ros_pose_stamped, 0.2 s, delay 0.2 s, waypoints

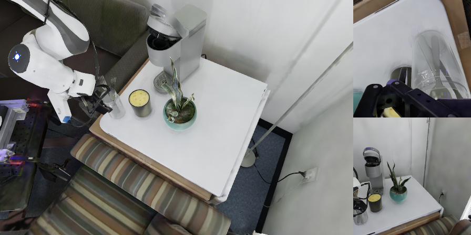R 456 72 109, 29 17 -94, -49 87 1, 88. Camera 712 -356 778, 4 45 -89, 100 -8 0
pose: {position: {x: 0.4557, y: 0.0725, z: 0.1088}, orientation: {x: -0.250, y: 0.953, z: 0.048, w: 0.163}}
gripper: {position: 0.0876}

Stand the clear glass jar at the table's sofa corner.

pose: {position: {x: 0.4683, y: 0.0795, z: 0.0968}, orientation: {x: -0.250, y: 0.953, z: 0.048, w: 0.166}}
gripper: {position: 0.0880}
